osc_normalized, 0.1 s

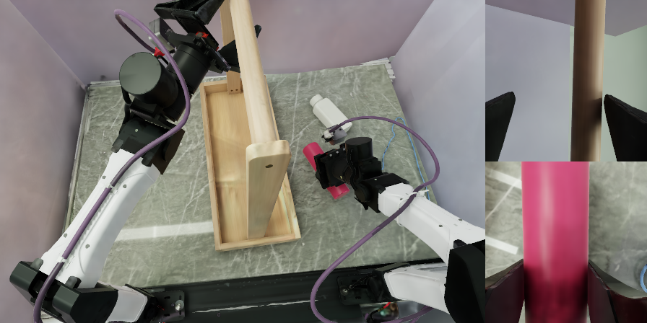R 328 -226 56, 62 23 -75, 34 -94 -1, 53. L 428 12 532, 77 -57 28, 0 44 90, 86. Camera 46 33 833, 40 -2 -92, -8 -100 -2

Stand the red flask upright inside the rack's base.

[-0.004, 0.026, 0.054, 0.027, 0.041, -0.026, 0.69, -0.012, 0.043, -0.025, 0.012, 0.005, 0.011, -0.99]
